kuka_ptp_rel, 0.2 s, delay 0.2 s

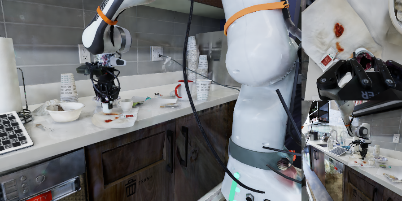R joints 9 19 -3 -116 2 136 77, 599 58 46, 1 0 -100, 96 29 1, 35. Camera -182 486 270, 74 -64 -23, -66 -75 0

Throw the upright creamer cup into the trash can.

PTP_REL {A1 -0.01, A2 0.04, A3 0.02, A4 -0.04, A5 -0.01, A6 0.10, A7 0.01}
GRIP(0.4)
